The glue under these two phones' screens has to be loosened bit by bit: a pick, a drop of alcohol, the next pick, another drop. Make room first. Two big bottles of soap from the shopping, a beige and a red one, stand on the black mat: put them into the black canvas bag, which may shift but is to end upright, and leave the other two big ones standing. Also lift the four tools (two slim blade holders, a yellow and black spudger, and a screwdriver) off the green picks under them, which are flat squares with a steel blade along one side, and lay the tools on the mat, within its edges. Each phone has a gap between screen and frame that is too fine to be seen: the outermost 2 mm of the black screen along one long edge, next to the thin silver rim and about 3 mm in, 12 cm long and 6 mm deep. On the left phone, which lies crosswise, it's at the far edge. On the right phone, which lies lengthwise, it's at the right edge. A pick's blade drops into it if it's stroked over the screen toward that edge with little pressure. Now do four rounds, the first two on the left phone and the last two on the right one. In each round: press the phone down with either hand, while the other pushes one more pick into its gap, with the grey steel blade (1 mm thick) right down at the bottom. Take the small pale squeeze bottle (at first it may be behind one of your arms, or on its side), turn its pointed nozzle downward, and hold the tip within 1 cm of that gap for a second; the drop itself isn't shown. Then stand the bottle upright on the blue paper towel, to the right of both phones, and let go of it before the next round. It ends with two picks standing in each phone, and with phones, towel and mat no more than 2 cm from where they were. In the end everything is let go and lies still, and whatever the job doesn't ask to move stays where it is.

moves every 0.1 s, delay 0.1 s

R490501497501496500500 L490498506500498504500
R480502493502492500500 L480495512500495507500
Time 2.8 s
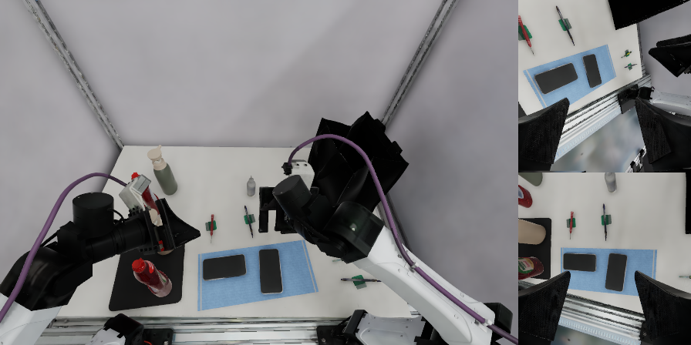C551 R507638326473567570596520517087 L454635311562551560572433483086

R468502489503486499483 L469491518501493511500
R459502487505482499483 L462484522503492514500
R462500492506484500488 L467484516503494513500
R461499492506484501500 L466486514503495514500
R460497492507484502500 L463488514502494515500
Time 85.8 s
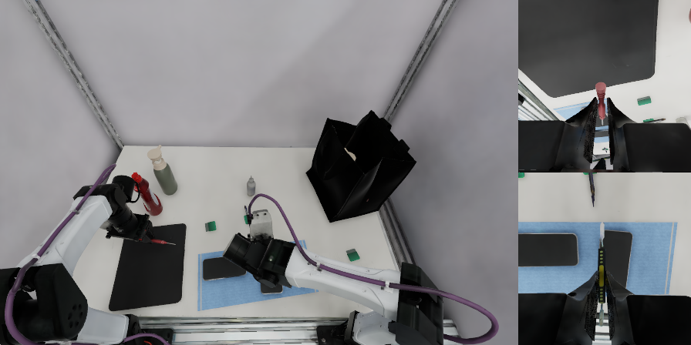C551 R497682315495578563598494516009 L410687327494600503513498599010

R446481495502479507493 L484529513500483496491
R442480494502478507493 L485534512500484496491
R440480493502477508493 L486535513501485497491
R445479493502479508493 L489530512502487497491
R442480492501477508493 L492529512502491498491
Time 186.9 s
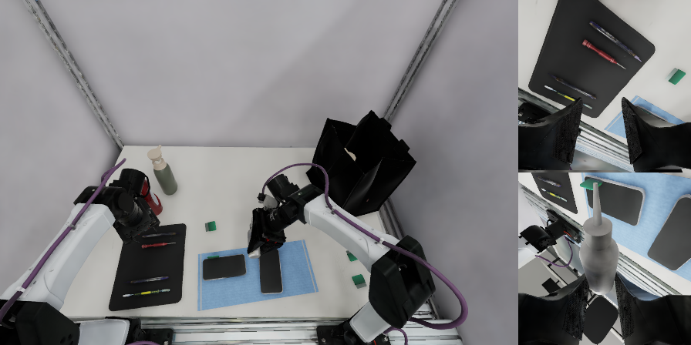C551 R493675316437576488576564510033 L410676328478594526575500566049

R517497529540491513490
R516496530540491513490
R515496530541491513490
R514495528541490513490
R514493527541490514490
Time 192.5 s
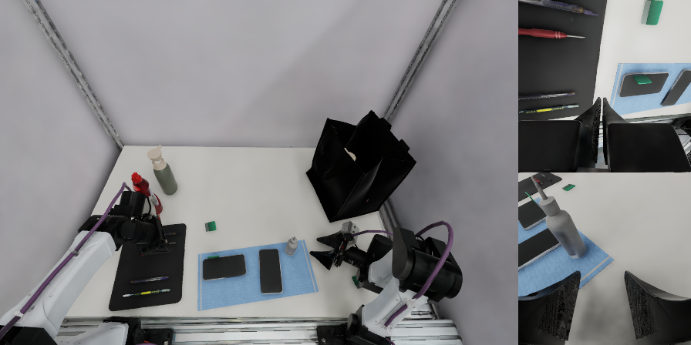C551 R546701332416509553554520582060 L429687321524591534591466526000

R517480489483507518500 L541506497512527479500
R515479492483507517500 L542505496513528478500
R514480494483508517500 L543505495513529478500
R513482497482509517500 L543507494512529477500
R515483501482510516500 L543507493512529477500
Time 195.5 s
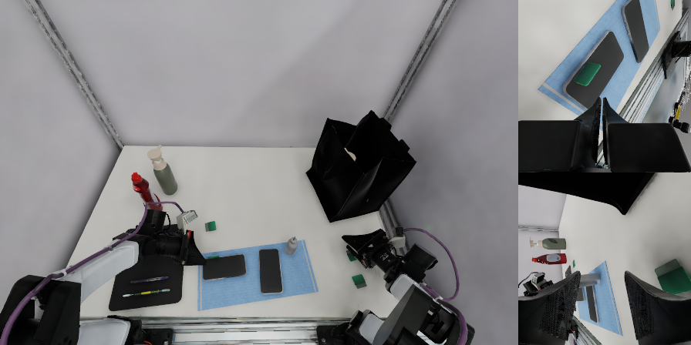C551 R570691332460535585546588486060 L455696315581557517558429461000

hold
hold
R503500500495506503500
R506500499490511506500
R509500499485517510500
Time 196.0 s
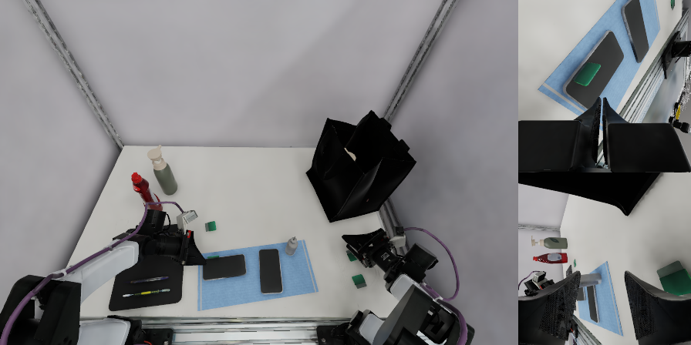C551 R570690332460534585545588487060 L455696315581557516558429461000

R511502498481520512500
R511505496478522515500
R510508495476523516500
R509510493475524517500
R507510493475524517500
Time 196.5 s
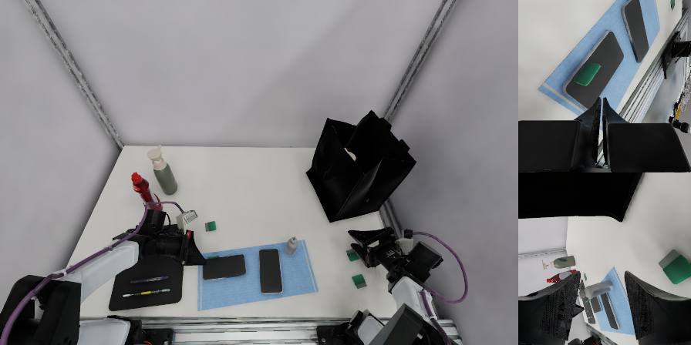C551 R574686333474543586531588466060 L455696315581557517558429461000

R507511492475524517500
R507510491475524517500
R507510490475524516500
R506510489475524516500
R505511487475524515500
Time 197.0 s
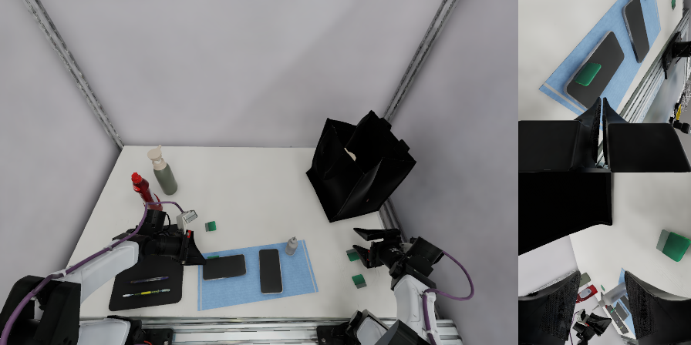C551 R576685332486558580506581442060 L455696315580557517559429461000

R505511486475524515500
R505512485475524515500
R505511484475524515500
R505513483475524515500
R504515483475525515500
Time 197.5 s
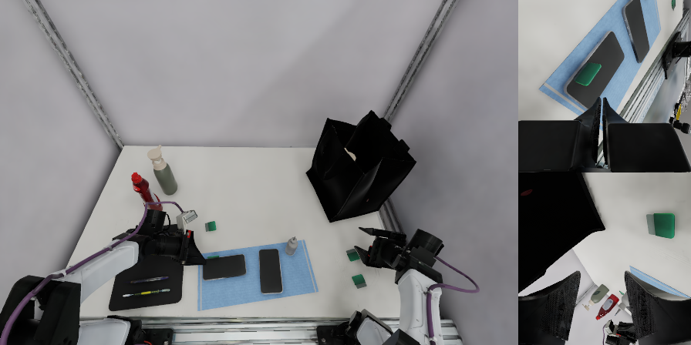C551 R578684331494573568479566428060 L455696315580557517559429461000

R504519482474525515500
R503520481474524515500
R504522482474524514500
R504523482474524514500
R503526482474524513500
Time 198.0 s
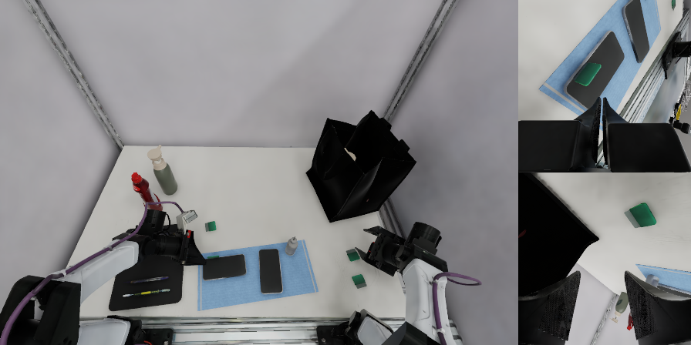C551 R580686329496585552452544424060 L455696315580557517559429461000

R504528482474524513500
R503531482475524513500
R503533482475523512500
R502534481476522511500
R501532482478519509500
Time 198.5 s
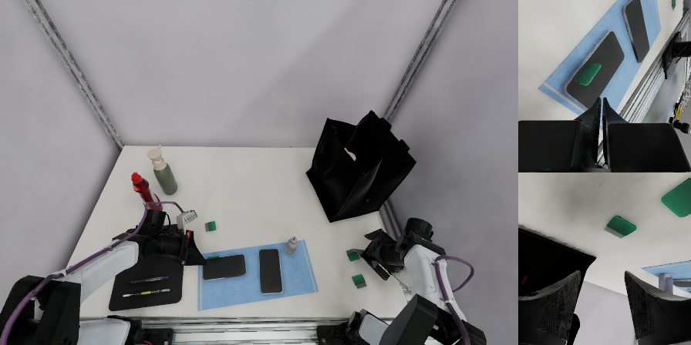C551 R582694328492594533428518432060 L455696315580557517559429461000

R501526483481515506500
R499523484485510504500
R499520485488507502500
R498519486489505501500
R498520486490504501500
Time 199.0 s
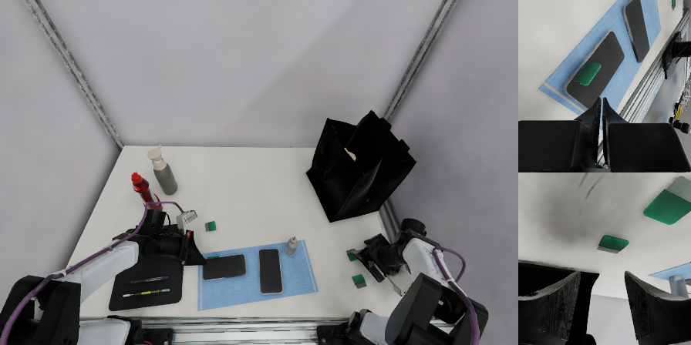C551 R583700327489597523419505442060 L455696315580557517559429461000

R497522485490503501500
R497523484490502501500
R496524482490502501500
R495522481490502501500
R494519481490502501500
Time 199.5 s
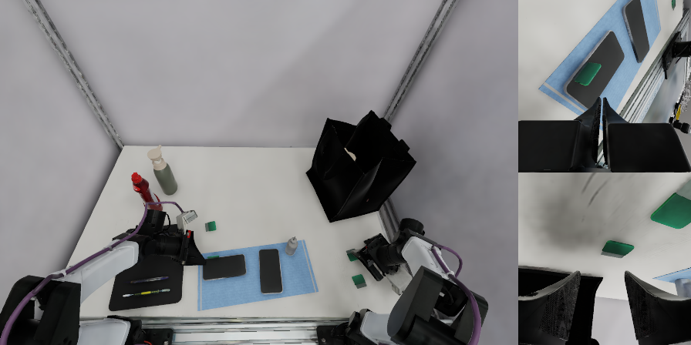C551 R583703328489597523417504444060 L455696315580557517559429461000

R494517481490502501500
R494516481490501501500
R494516480490501501500
R494516480490501501500
R494514482491501501500
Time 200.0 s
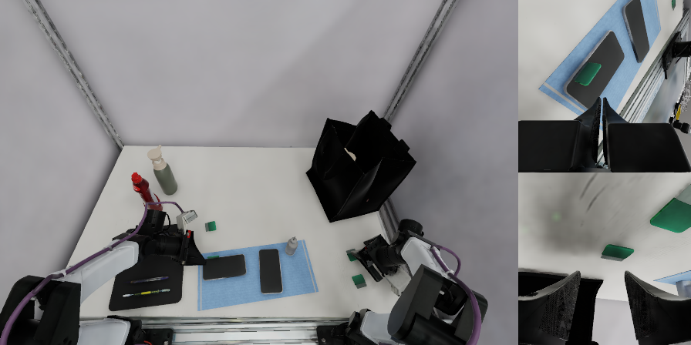C551 R584704327490597521417503445060 L455696315580557517559429461000

R495509486493500501500
R496505491495500501500
R497502495497500501500
R497501497
R498500498
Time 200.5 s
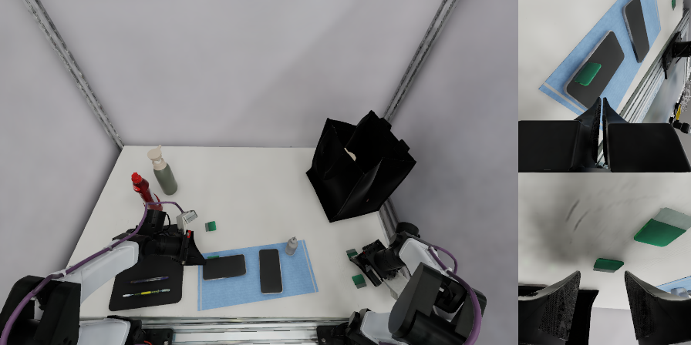C551 R583707324490598515417500445060 L455696315580557517559429461000

hold
hold
hold
hold
R497502500502500501508
R495504499504501501508
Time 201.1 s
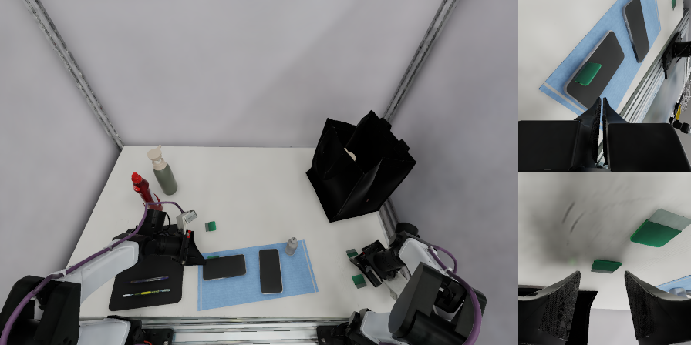C551 R582707323489598514417499445061 L455696315580557517559429461000

R494505498505501502507
R498503502506501501500
R502500508508501499500
R502503508507501499500
R501504506505501499500
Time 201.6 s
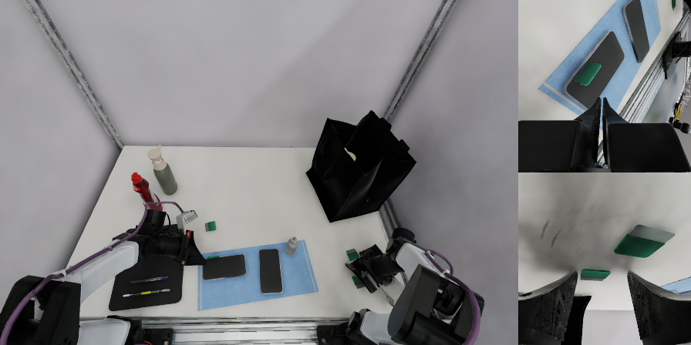C551 R580710320487598514417497445068 L455696315580557517559429461000

R502504505504501500500
R502503503
R502503501
R502503500
R502503500
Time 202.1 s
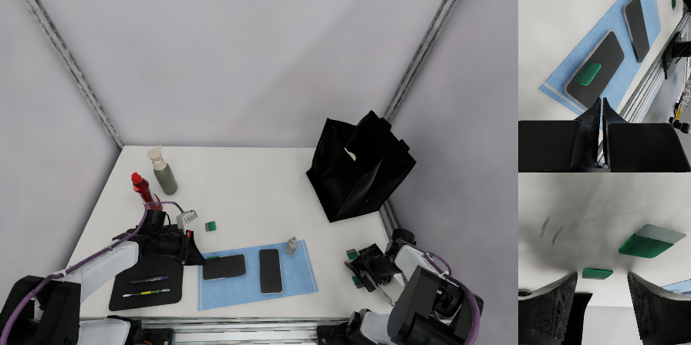C551 R580710322487597518416499445068 L455696315580557517559429461000

R501503500
R501503499
R501503499
R501503499
R501502499
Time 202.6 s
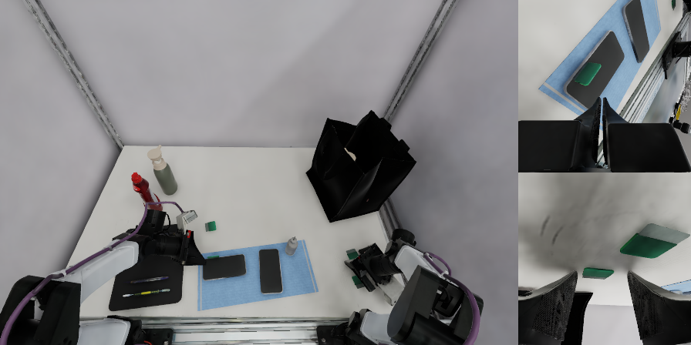C551 R579710322487597519416500445068 L455696315580557517559429461000

R501502498
R500502498
R500502498
R500502498499500500460
R500502498499500500460
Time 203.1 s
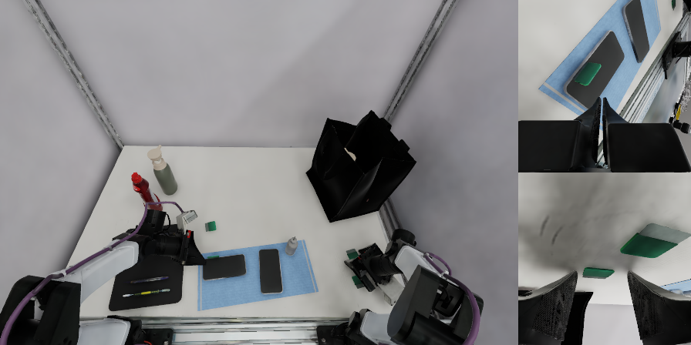C551 R579710323486597520416500445063 L455696315580557517559429461000

R501502498499500500460
R501502497498500499462
R501502497498500499462
R501502497498500499462
R500498498499499499490
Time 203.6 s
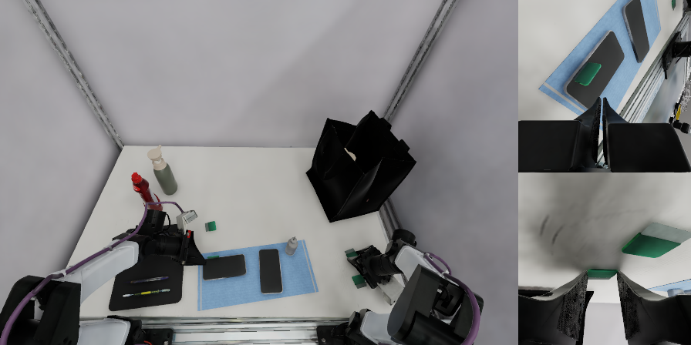C551 R579710323486597521416499445040 L455696315580557517559429461000

R499495499500497500490
R499494499499491499490
R500492499499485499490
R501493500499479499490
R502494500500474499490
R502495501501474499490
R502496502501475499490
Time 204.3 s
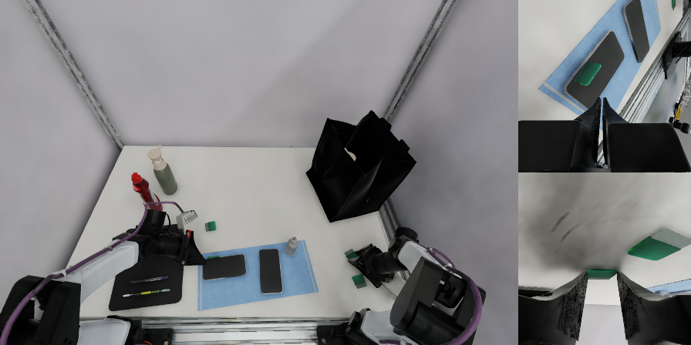C551 R580710322483597517426498433040 L455696315580557517559429461000

R501496502501481499490
R501497501501486499490
R500497500500491499490
R500497500500494499490
R501497500499495499490
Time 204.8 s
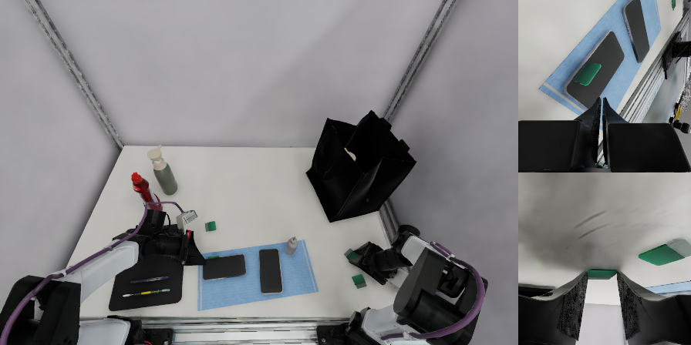C551 R580710323480597515439500421040 L455696315580557517559429461000

R501497500499496499490
R501497500499496499490
R502497500499497499490
R502497500499497499490
R502497500499497499490
R501497500499497499520
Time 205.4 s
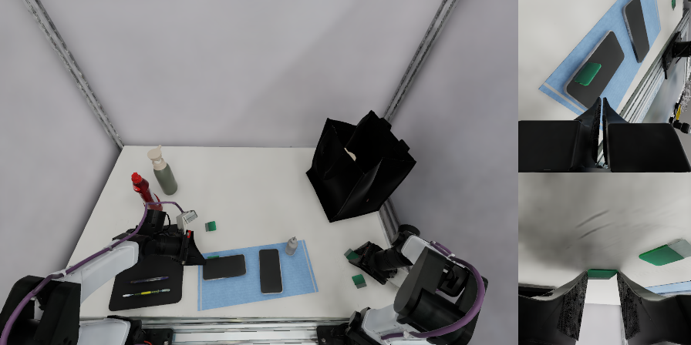C551 R580710323479597515440500420040 L455696315580557517559429461000

R501497500499497499520
R501496500499497499519
R504497501
R504497502
R504497502
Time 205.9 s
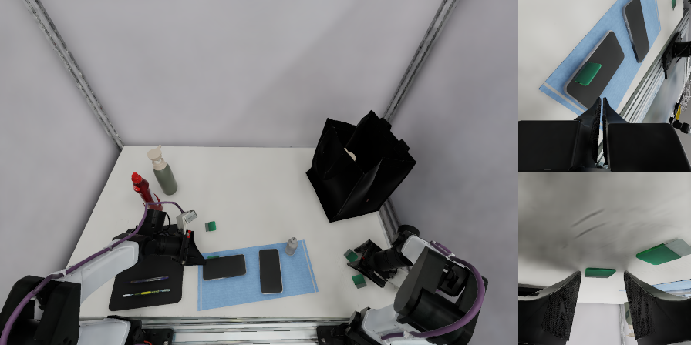C551 R579710322478597514440498420058 L455696315580557517559429461000

R504497502
R504495501500503497500
R503494500500508497500
R501495499499515497500
R500496497499521497500
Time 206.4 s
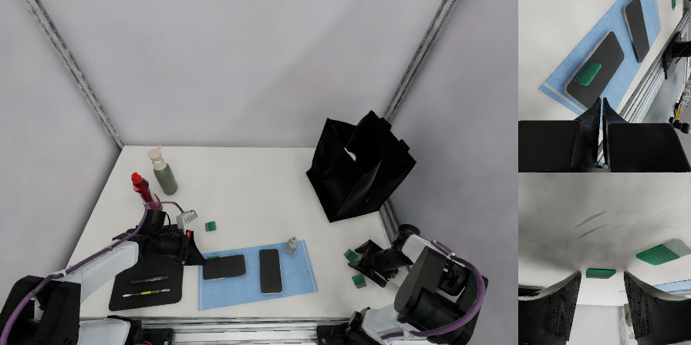C551 R580710322480597513439498420058 L455696315580557517559429461000

R496499498500519499500
R495501500502516500500
R497502504503511500500
R497503504503507500500
R498503503503505500500
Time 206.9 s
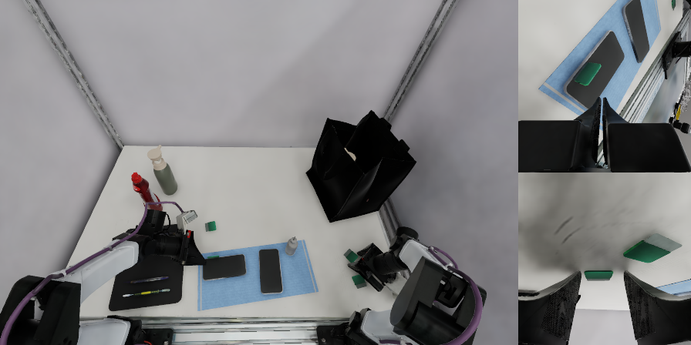C551 R580710320485598513427497432058 L455696315580557517559429461000

R498503503502503500500
R498503503502503500500
R498503502502502500500
R498503502502502500500
R498503502502502500500
R497503502
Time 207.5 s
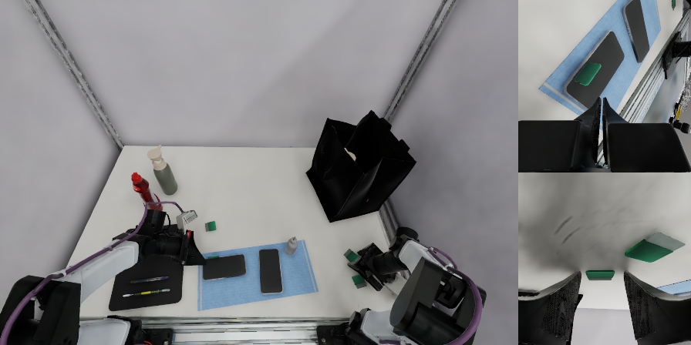C551 R580710321485598514426498433058 L455696315580557517559429461000

R497503501
R497502500
R497502499
R497502498
R497502498
R497502498500501501460 L500508500
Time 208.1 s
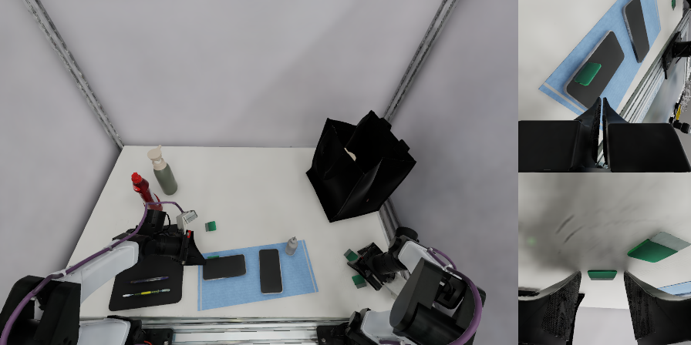C551 R580710322486598516425499434058 L455696315580557517559429461000

R497502498500501501460 L500515500
R496491499500500500460 L500522501
R495479499500498499464 L500529499
R491467504502493493464 L499531497
R488455511504489489464 L499528498
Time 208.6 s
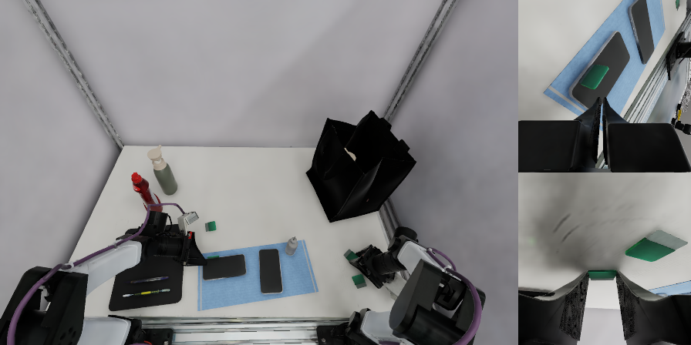C551 R580710321486598514425499434037 L455700315580557517559429461000

R486449519508485484490 L500524499
R484450520508484483490 L500521499
R482457517508484482490 L499516498
R482461515508484482490 L499511497
R483464515508485481490 L499509497
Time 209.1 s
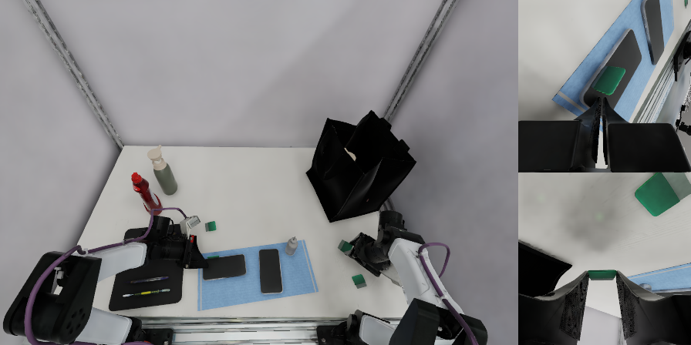C551 R572696325501598521443518420037 L456706316580557517558429461000

R484464517509485480490 L498509495
R485466519510485479490 L498509494
R485468520511485479490 L498509494
R485470522511485479490 L498509494497500501500
R485469525512485479490 L497509494497500502500
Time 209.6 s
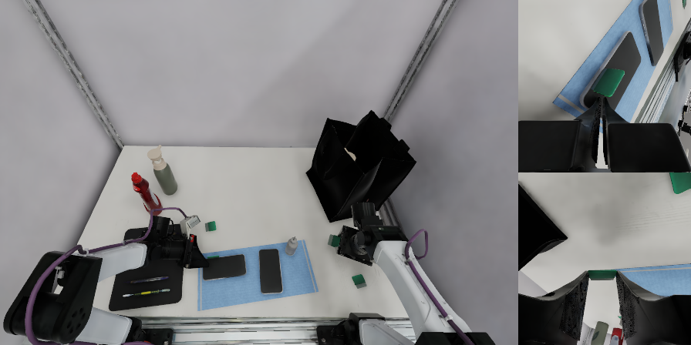C551 R562689328517594530470534411037 L456706316581555518557429459000

R484468528514485479490 L496509494497499502500
R483468531515485479490 L495509495497499503500
R481469533515484479490 L495509495497499504500
R480467535515484479490 L495509495496499504500
R479465537515483479490 L495509495496499504500
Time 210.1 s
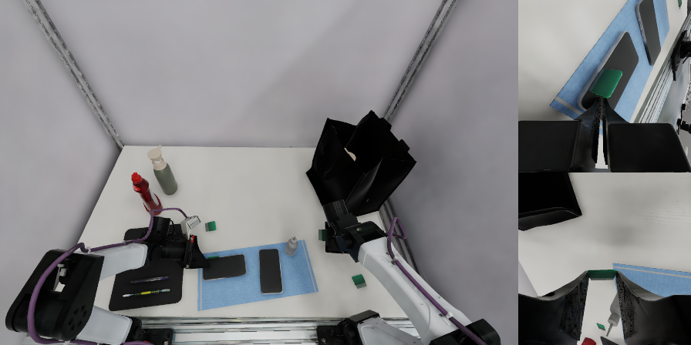C551 R554685333530585544500546411037 L457706316583553517555428458000

R478464538515483479490 L495509495497498505500
R477463538515482479490 L495509495497499505500
R475463537514482479490 L494509495497498505500
R474462537514481479490 L494509496497498505500
R472462537513481479490 L494509496497498505500
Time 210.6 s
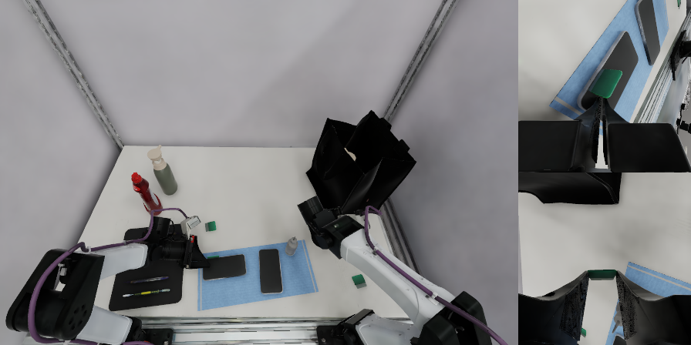C551 R544679342537571560532551420037 L457706316583553517555427458000

R470463535513481479490 L494508495497498505500
R468464533512481478490 L495508495497499504500
R465466530512481479490 L495508495497499504500
R463467528512481479490 L495508495497499504500
R459469523512481480490 L495508495497499504500
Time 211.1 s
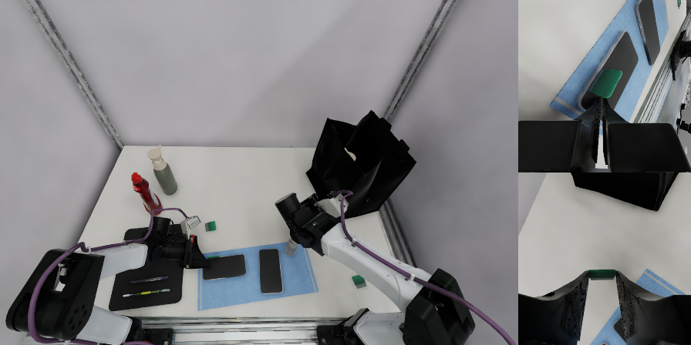C551 R532675349536557574563544436037 L457706316583553517555427458000

R456470518512481481490 L494508495497498505500
R453473511512481482490 L494508495497498505500
R451475507512481483490 L495508495497499505500
R463476506511486488490 L495508495497499504500
R464480501510488488490 L495508496497499504500
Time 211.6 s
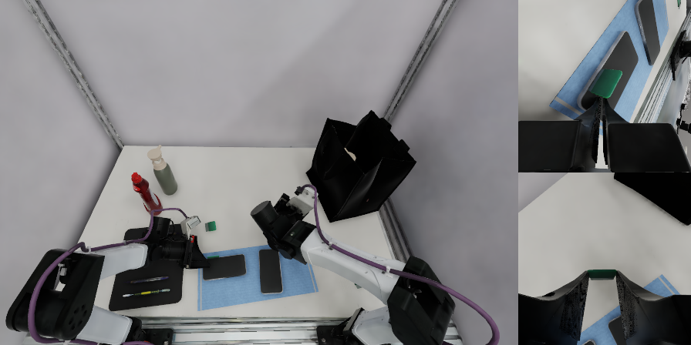C551 R516673350526543586586530459037 L457706316583553517555427458000

R465485496509489488490 L495508496497499504500
R465488493508489489490 L495508496497498504500
R463492489507488489490 L495508496497499504500
R464494487507489489490 L495508496497499505500
R465497484507489489490 L495508495497499505500
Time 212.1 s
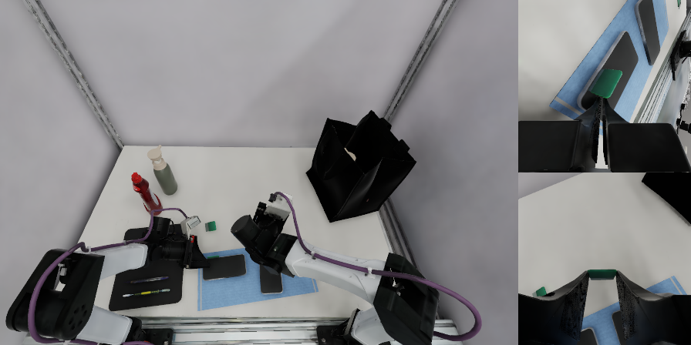C551 R503673345517535592595518476037 L457706316583553517555427458000

R464502481507488488490 L495508496497499505500
R465504480507488489490 L495507497498498504500
R465504480507489489490 L495507497498498504500
R474499488506492493490 L495508496497499504500
R474501488506493494490 L494508495497499504500
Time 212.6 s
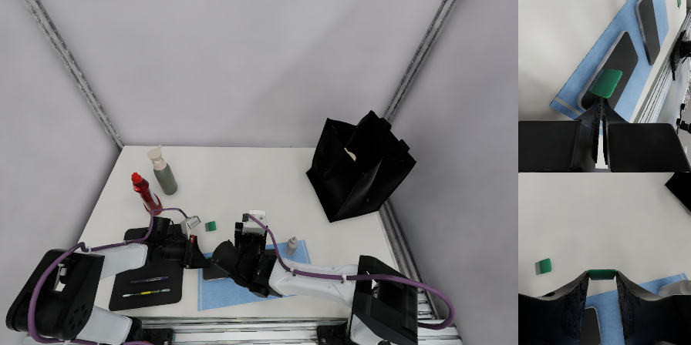C551 R490678335505529596600503494037 L457706316583553517555427458000

R474504487506492494490 L495508495497499504500
R468510482506490493490 L495508496497499504500
R473508484504492494490 L495508496497499505500
R476509487504493495490 L495508496497499505500
R479507491505495497490 L495508496497499505500
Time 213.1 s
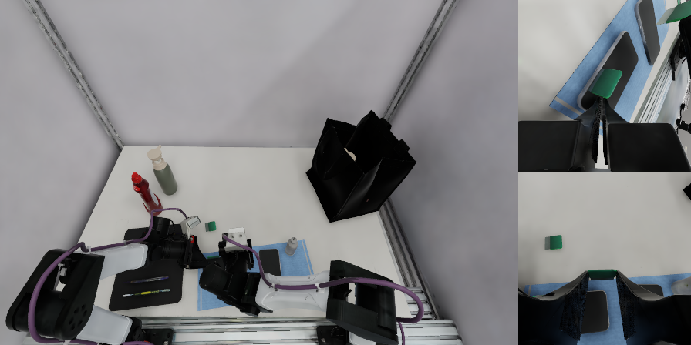C551 R481685327496526597599491506037 L457706316583553517555427458000

R479507491505495498490 L495507497498499504500
R480508490504494498490 L495507497498499504500
R486501494503496500490 L495507497498499504500
R490499498503498502490 L495508496498499504500
R492500501503499503490 L495508497498499504500
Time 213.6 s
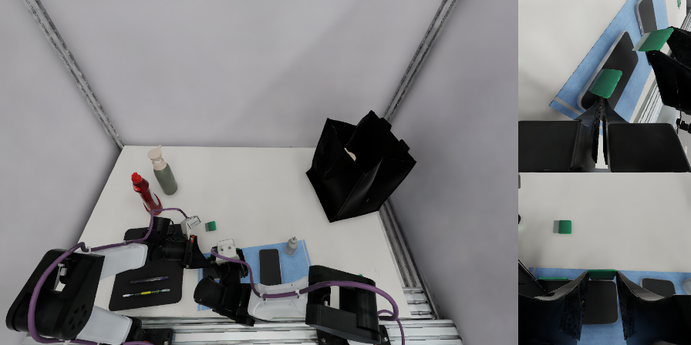C551 R476691323491524597598485513037 L457706316583553517555427458000

R493503501503500502490 L495508496497499504500
R494505500 L495508496497499505500
R493502499502499502490 L495508495497499505500
R493500499502499503490 L494508496497498505500
R493500500502499503490 L495507497498499504500
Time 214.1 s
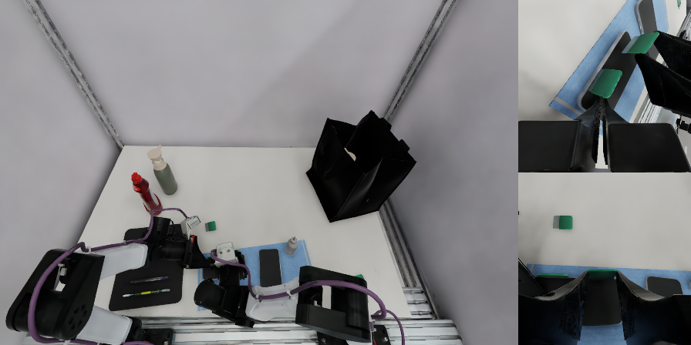C551 R475695323491523597598484513037 L457706316583553517555427458000

R493500500502499503490 L495507497498499504500
R494498500502499502490 L495507496498499504500
R494495500502499502490 L495508496497499504500
R494493500502500503490 L495508496497499504500
R494493500502500503490 L495508496497499504500
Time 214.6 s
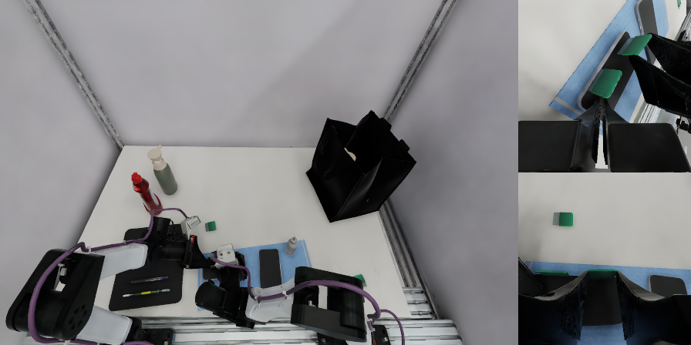C551 R475697323490523597598484514037 L457706316583553517555427458000

R494493500502500502490 L495508496497499505500
R495494501 L495508496498499505500
R496495501 L495508497498499505500
R497496501 L495508497498499504500
R497497501 L495507497498499504500
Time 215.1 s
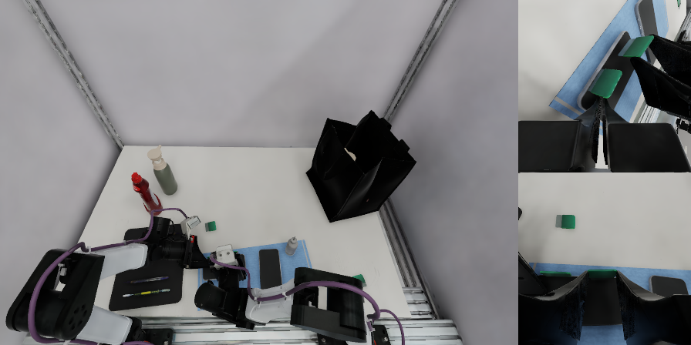C551 R474696323490522597598485514037 L457706316583553517555427458000

R497497501 L495507497498499504500
R497498501 L495508496497499504500
R497497501 L495508496497499504500
R497498501 L495508496497499505500
R498498500 L495508496497499505500
L495508496497499505500
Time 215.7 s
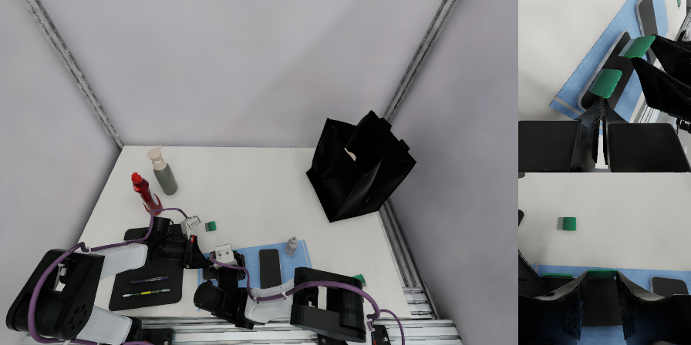C551 R474696323490521597598486513037 L457706316583553517555427459000

L495508497498499504500
L495507497498499504500
R501505498 L493510496497498506500
R501509495 L491513495496498507500
R503515495499498498490 L491513495496498507500
R505519495498498496490 L492513495497498507500
R507520496497498495490 L492513494497498507500
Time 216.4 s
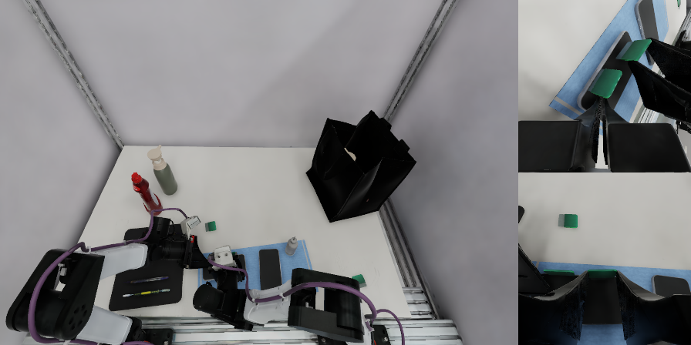C551 R473697322489521597598485514037 L457706316583553517555427459000

R510522495495497493490 L492513494497498507500
R509519496496497494490 L492513495497498507500
R509519498496498494490 L492513495497498507500
R508518499496498495490 L492513495497498507500
R507517501496498495490 L492513495497498507500
R507517503496498496490 L492513495497498507500
R506516504497499496490 L492513495497498507500
R505516504497498496490 L491513495497498507500
R504516504497498496490 L491513495497498507500
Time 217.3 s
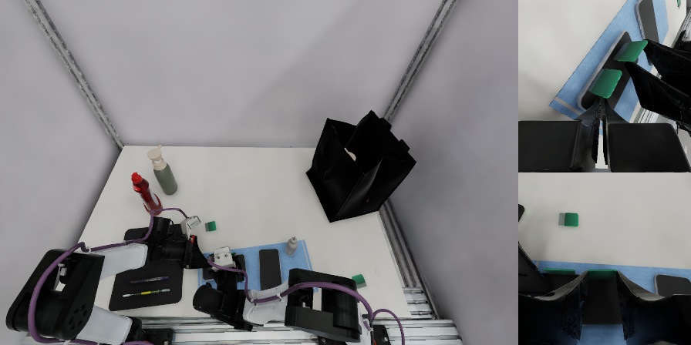C551 R473698322489521597598485514037 L457706316583553517555427459000

R504515505496498496490 L492513495497498507500
R505515505496498496490 L492513495497498507500
R505515506496498496490 L492513495497498507500
R504514506496499496490 L492513495497498507500
R503514504496498497490 L492513495497498507500
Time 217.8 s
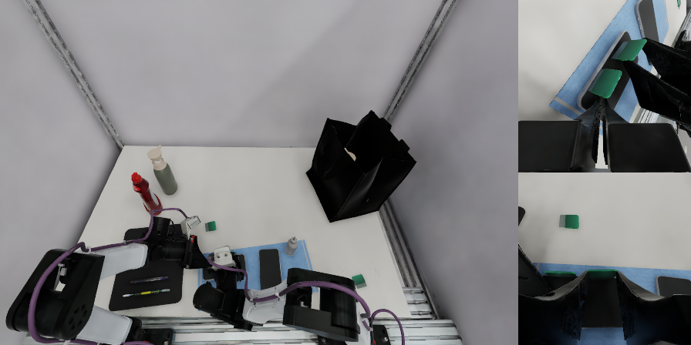C551 R472698323489520597598486514037 L457706316583553517555427459000

R501514503496497498490 L492513495497498507500
R498515499495496498490 L491513495497498507500
R494516496495494499490 L492513495497498507500
R495518494494494500490 L492513495497498507500
R495520493494494501490 L492513495497498507500
